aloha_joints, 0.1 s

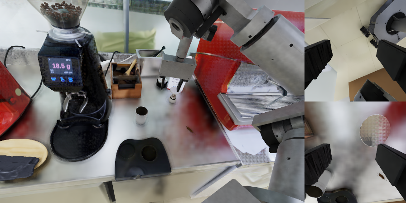R joints 43 94 -130 -94 -110 48 -17, 626 -427 125, 8 -3 -100, -53 -85 -1, 72. L joints 32 64 -92 -112 -70 147 -21, 462 433 93, -20 -5 -98, -68 -72 17, 72. Base. Head -30 48. Camera 209 -25 574, 57 -42 -71, -47 -87 14
[0.556, 1.124, -1.608, -1.948, -1.219, 2.560, -0.371, 1.00, 0.755, 1.644, -2.274, -1.641, -1.912, 0.844, -0.299, 1.00, 0.000, 0.000, 0.000, -0.522, 0.836]

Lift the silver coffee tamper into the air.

[0.556, 1.124, -1.608, -1.948, -1.219, 2.560, -0.371, 1.00, 0.699, 1.575, -2.356, -1.604, -1.902, 0.883, -0.229, 0.99, 0.000, 0.000, -0.002, -0.521, 0.837]
